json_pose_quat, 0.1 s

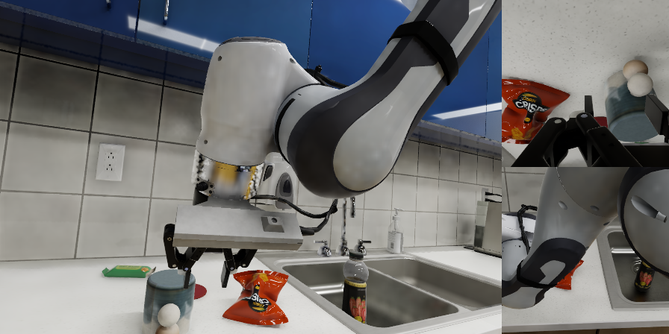R 423 325 131, 44 -5 -90, 11 99 0, 55. Camera 31 434 291, 92 -40 6, -40 -91 9
{"arm": {"position": [0.423, 0.325, 0.131], "rotation": [0.226, 0.056, 0.972, -0.011], "gripper": 0.055}}

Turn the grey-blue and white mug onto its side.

{"arm": {"position": [0.433, 0.346, 0.121], "rotation": [0.243, 0.069, 0.967, -0.016], "gripper": 0.056}}
